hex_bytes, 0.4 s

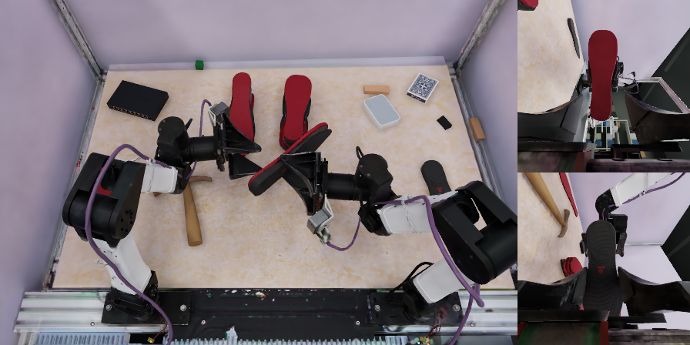R 33 760 430, -100 0 9, 0 -100 0, 64. L -33 756 459, 100 0 7, 0 -100 1, 87. Camera 956, -3 87 49, 100 3 0

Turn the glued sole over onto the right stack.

8037FF804800800800A72800800800800800800009
